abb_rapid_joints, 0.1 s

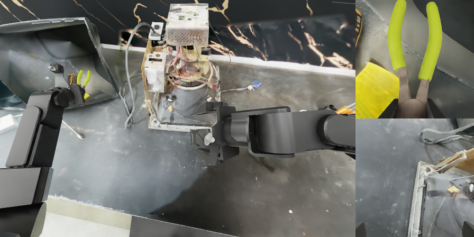R joints -45 42 73 -136 -30 14 58, 368 -19 217, 31 66 -69, 88 8 47, 81. L joints 9 -29 4 86 28 1 -47, 605 424 88, 77 9 -64, 11 -99 -1, 24. Torso joints 60. Base. Camera 220 27 540, 50 0 -87, 0 -100 0
T_ROB_R: MoveAbsJ [-45.0,41.5,73.1,-136.0,-30.1,13.7,57.7], vmax, fine, tool0;
T_ROB_R: g_MoveTo 81.0;
T_ROB_L: MoveAbsJ [9.1,-29.5,4.0,86.3,27.7,0.7,-47.3], vmax, fine, tool0;
T_ROB_L: g_MoveTo 23.7;
Set_torso [60.0];
Set_base [0.0,0.0,0.0];

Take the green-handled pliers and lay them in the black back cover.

T_ROB_R: MoveAbsJ [-45.0,42.4,72.9,-136.1,-30.7,14.0,57.3], vmax, fine, tool0;
T_ROB_R: g_MoveTo 81.6;
T_ROB_L: MoveAbsJ [13.7,-28.6,2.7,79.1,26.9,0.7,-45.4], vmax, fine, tool0;
T_ROB_L: g_MoveTo 0.0;
